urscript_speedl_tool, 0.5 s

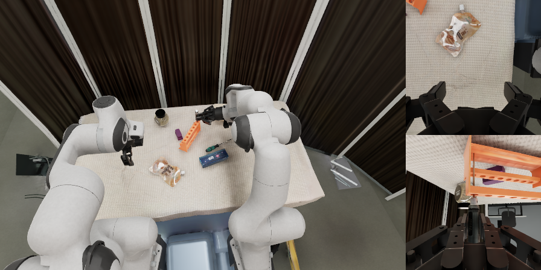R -25 1009 822, -90 41 16, -18 0 -98, 17. L -307 847 480, 1 100 -2, 7 -2 -100, 85. Camera 1158, 0 82 57, 100 1 0

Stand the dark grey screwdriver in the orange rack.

speedl(in_tool([0.001, 0.000, 0.002, 0.00, -0.01, 0.00]), a=5) # right
rq_move(84) # right
speedl(in_tool([0.000, 0.000, 0.000, 0.00, 0.00, 0.00]), a=5) # left
rq_move(0) # left
